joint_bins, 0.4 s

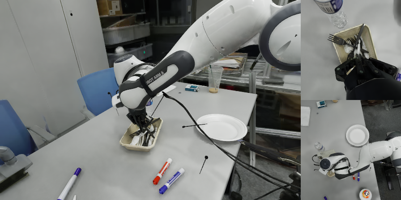R joints -5 60 2 -64 -14 124 -88, 766 -96 55, 0 -18 -98, -100 -2 0, 8. Camera 353 395 514, 53 -73 -44, -83 -56 -8

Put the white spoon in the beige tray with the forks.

128 128 128 128 128 128 128 93
